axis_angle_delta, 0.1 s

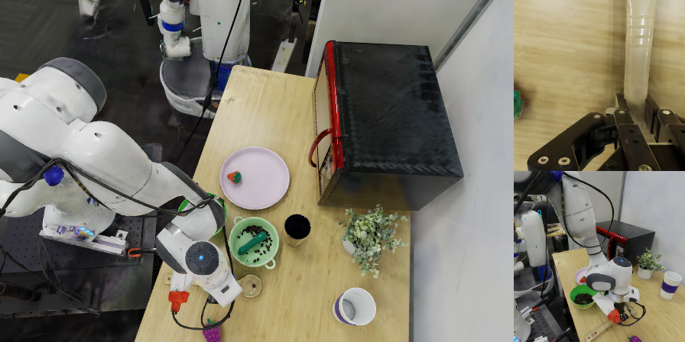R 393 -240 18, 0 0 -100, 15 99 0, 20. Camera 491 -404 1056, 4 46 -89, 100 -7 1

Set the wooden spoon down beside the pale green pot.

position: -0.1 -0.2 -0.1; rotation: -0.85 -0.16 0.50 0.5; gripper: 0.0
